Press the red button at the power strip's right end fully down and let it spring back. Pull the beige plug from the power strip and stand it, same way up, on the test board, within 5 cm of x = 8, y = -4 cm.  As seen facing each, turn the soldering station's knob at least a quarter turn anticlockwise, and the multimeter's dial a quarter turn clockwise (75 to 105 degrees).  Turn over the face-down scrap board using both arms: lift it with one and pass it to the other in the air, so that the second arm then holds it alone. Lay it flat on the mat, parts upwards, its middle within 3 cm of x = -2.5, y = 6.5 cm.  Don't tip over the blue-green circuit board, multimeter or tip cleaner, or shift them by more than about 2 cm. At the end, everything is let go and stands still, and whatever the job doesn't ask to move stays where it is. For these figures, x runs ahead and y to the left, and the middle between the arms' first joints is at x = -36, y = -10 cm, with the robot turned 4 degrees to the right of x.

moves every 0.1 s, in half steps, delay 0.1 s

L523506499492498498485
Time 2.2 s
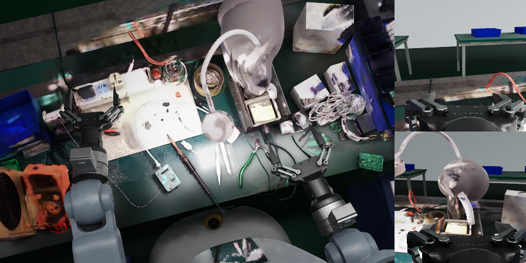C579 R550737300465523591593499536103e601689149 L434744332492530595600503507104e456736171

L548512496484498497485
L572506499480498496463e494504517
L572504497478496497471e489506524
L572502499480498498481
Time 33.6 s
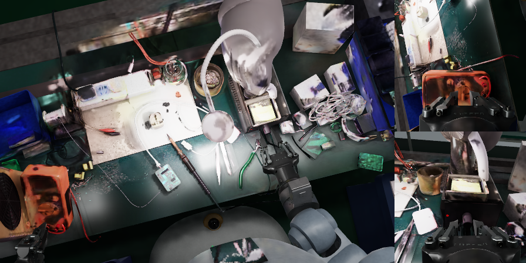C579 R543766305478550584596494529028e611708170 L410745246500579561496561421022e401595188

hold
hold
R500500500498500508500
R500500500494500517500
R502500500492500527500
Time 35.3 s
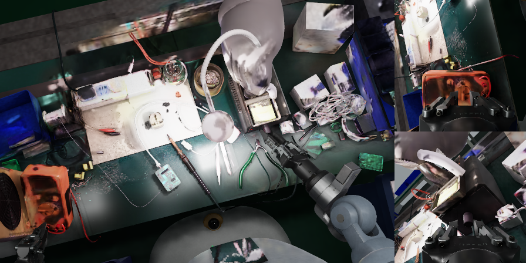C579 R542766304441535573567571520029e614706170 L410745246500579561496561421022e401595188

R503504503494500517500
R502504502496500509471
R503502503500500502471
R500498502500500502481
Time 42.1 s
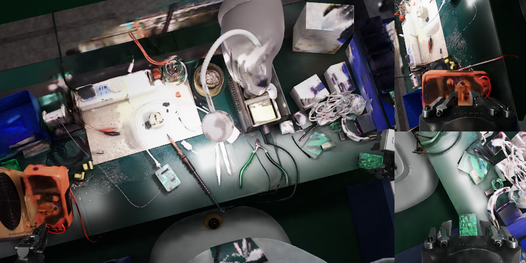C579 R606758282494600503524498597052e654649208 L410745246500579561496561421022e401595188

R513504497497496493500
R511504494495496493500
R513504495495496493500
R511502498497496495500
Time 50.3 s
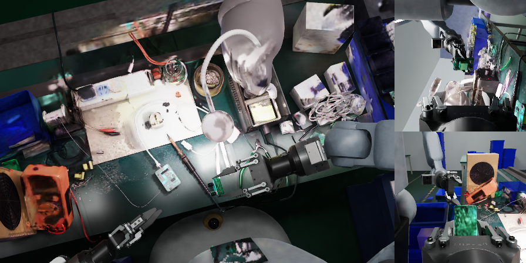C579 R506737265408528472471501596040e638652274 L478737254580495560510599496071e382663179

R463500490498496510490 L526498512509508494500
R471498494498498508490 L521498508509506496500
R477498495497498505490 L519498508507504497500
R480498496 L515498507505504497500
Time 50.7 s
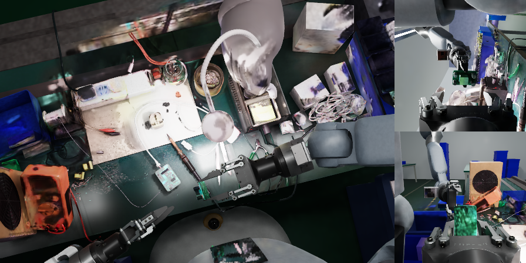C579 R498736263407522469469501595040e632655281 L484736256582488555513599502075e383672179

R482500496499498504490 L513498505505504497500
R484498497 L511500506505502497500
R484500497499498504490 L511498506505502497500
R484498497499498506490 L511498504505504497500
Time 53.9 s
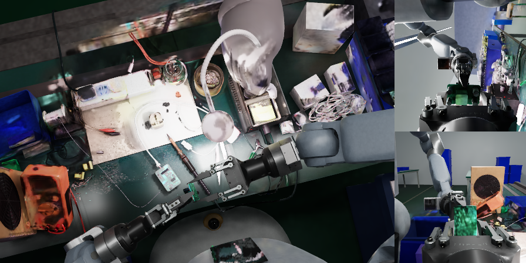C579 R493736263407518467467501594040e627659286 L498735263584483551517598505061e386685180

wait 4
R500500498500500500515
R500500498500500500515
R500500498500500500514
R502502500500500500505
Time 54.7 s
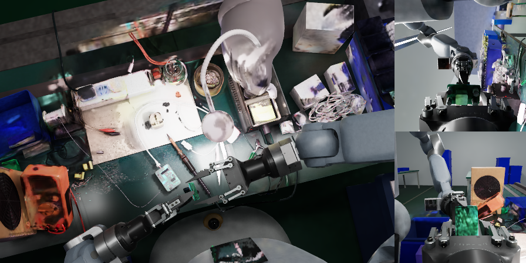C579 R493736262407517467467501594051e627659286 L498734264584483551516598506061e386684180

hold
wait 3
R517498508 L480508488496500509490
R534494513 L460512477494502517490
R552492523 L452520484494504529490
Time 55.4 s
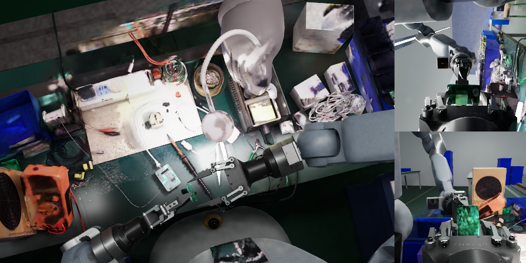C579 R495735262407517466466501594054e628658285 L495735262585487551513599505061e385681180

R560490527 L460522498492504535490
R550492525 L465518509494504538490
R537492520 L470516514494504538490
R520494510 L470516516492506537490
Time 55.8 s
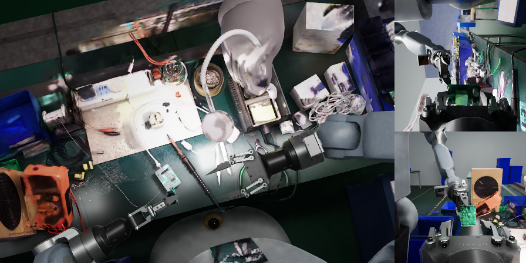C579 R505734266407517467466501594054e635655278 L486741262586512549487599499061e382665179

R507498508e514506483 L470516516492506535490
Re509510488 L470516518494506538490
L470518516494506538490
L470514516494504538490
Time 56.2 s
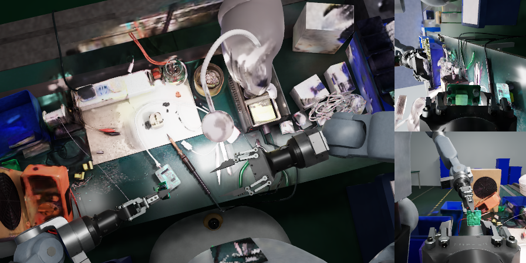C579 R507733267407517467467501594054e637655275 L479746265581538544460591494061e381654179

L470518516494504538490
L472516517494506538490
L472516518494506536490
L470516518494506538490
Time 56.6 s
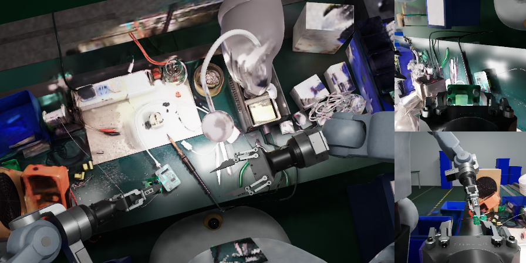C579 R507733267407517467467501594054e637655275 L472751268568562539436576491061e381651178

L470516518494504538490
L474516517494506536490
L474516517494506536490
L471516520494504536490
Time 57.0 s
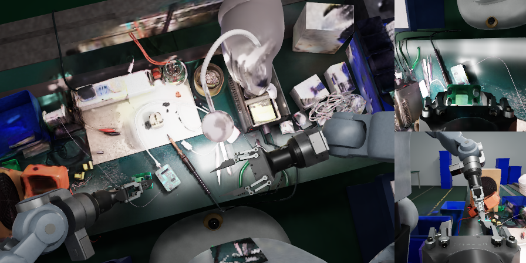C579 R507733267407517467467501594054e637655275 L464756271549580533417555490061e381657180

L471516520494506538490
L472518518492506537490
L473516521494506536490
L479532522494506536490
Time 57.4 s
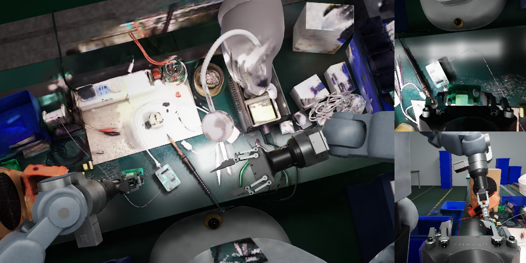C579 R507733267407517467467500594054e637655275 L456761274526593526405529490061e382672186

L486546516493504533490
L496534509495502522490
L496530507497502514490
L496532507497502514490e508518539
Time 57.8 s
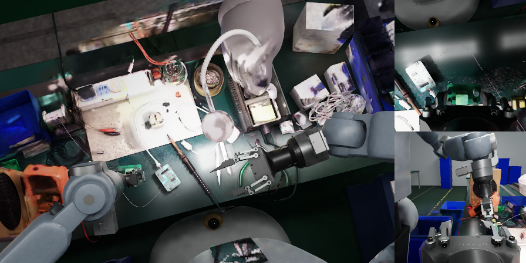C579 R507733267407517467467500594054e637655275 L454768277508597523401510493061e385686197

L501534504496500511490e505510542
L499524506498500510490
L497520503498500508490
L498518502
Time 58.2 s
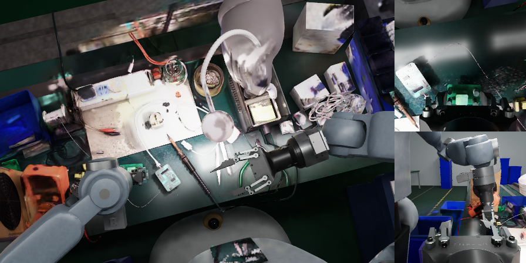C579 R507733267407517467467500594054e637655275 L454773278501598521400503493061e387689203

L498516502499500504490e494484519
L498516500e493480523
L496514501
L492514500
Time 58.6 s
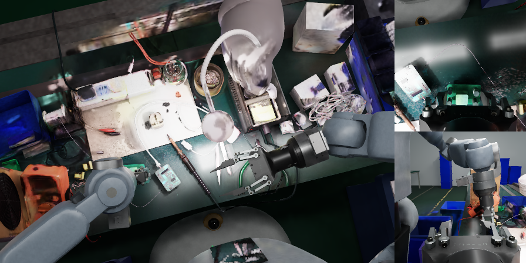C579 R507733267407517467467501594054e637655275 L455776278500598521400501494061e387689207

L497510497
L499506496e498492508
L499504496e496492507
L496500501
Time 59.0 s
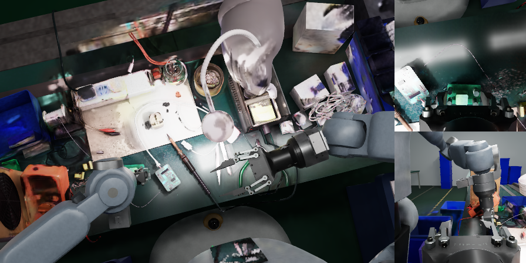C579 R507733267407517467467501594054e637655275 L455777278499598520400501493061e386688207

L496502499
L496502499
hold
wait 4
L500500500500500500514
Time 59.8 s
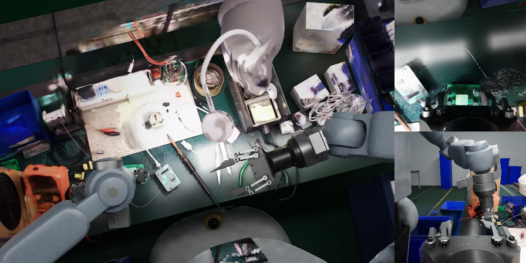C579 R507733267407517467467501594054e637655275 L454777278499598520400500493061e386688208

L500500500500500500514
L500500500500500500513
L500500500500500500505
hold
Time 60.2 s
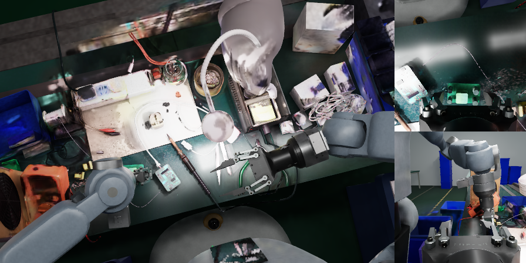C579 R507733267407517467467501594054e637655275 L454777278499598520400500493074e386687208

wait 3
L501480496
L501458494
L505432495
L507420495
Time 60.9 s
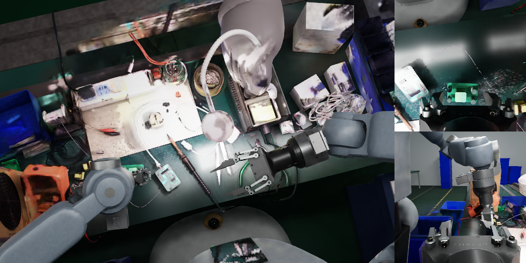C579 R507733267407517467467501594054e637655275 L454773277499598519400500493074e385685208

L507432497e487456514
L504446499e487456514
L502472498
L502490500
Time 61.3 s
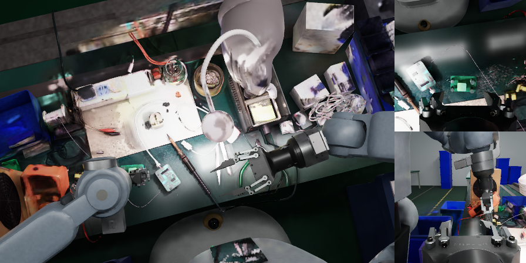C579 R507733267407517467467501594054e637655275 L454761276499598520400501493074e383679209

hold
hold
hold
hold
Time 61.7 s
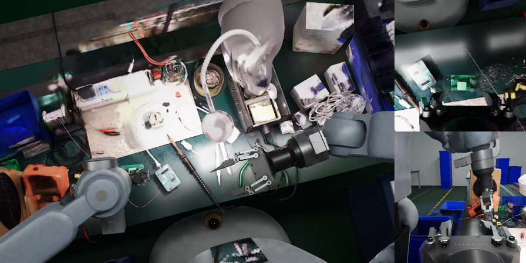C579 R507733267407517467467501594054e637655275 L454760276499598520400500493074e383678209

hold
hold
hold
hold
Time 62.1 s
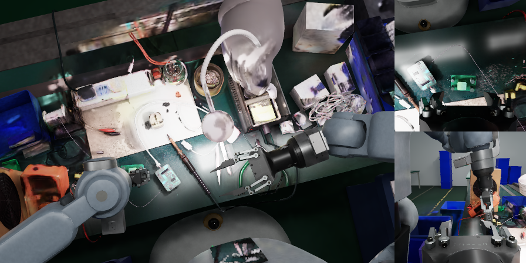C579 R507733267407517467467501594054e637655275 L454760276499598520400500493074e383678209

hold
hold
hold
hold
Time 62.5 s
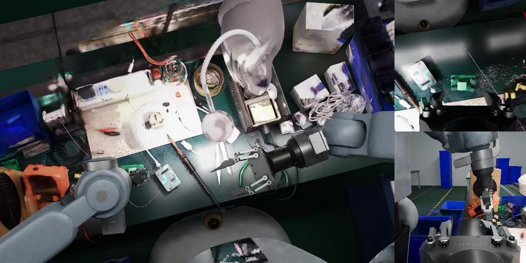C579 R507733267407517467467501594054e637655275 L454760276499598520400500493074e383678209

done
